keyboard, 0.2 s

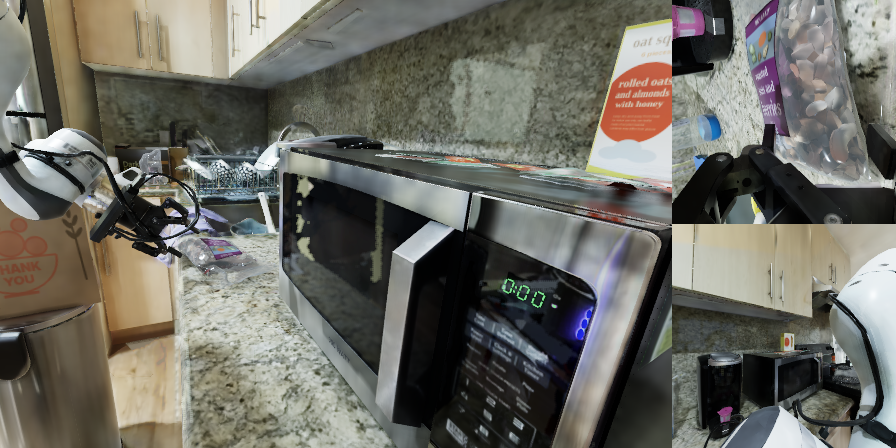R -343 279 749, 76 59 26, -56 81 -20, 67. Camera 321, 2 27 96, 100 -6 0

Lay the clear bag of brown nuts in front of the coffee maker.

> a16 r11 s10 i2 e1 l1 x1
